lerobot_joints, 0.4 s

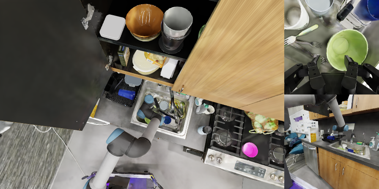R joints -198 -25 73 -131 -97 42, 715 -129 157, -15 -9 -98, -85 -49 18, 54. Camera 444 -122 1686, 26 6 -96, 20 -98 -1
{"j1.pos": -198.2, "j2.pos": -25.2, "j3.pos": 72.5, "j4.pos": -130.6, "j5.pos": -97.5, "j6.pos": 42.2, "grip.pos": 63}

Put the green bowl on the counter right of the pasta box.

{"j1.pos": -198.1, "j2.pos": -23.5, "j3.pos": 71.4, "j4.pos": -131.3, "j5.pos": -97.5, "j6.pos": 42.3, "grip.pos": 63}
